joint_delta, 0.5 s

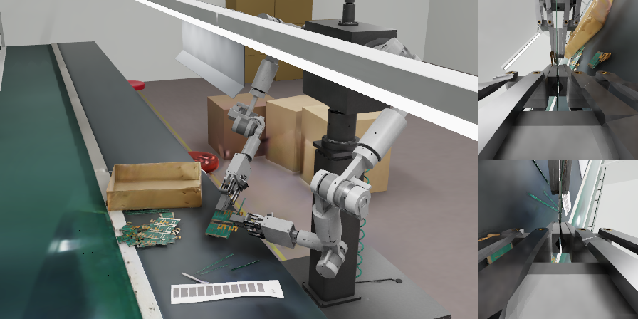R joints 117 -91 -128 -88 1 46 -65, 413 62 127, 61 60 -51, 39 33 86, 2. L joints 44 68 51 -74 73 90 -98, 387 133 111, 64 -77 1, -39 -33 -86, 2. Camera 934 1677 917, -32 -88 -34, -94 34 0

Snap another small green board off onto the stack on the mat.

R545527441490500524421498 L499502501502503499498498
